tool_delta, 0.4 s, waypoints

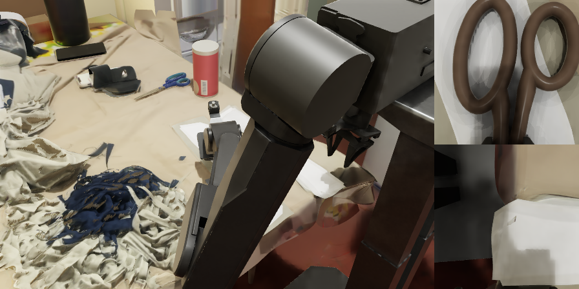R 274 625 717, -21 97 -15, -59 0 81, 44. L -5 718 848, -11 79 60, 98 -1 19, 16. Camera 735, 0 63 77, 100 0 0

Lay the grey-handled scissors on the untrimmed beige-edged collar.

R500500500500500500501 L502501500500500500521
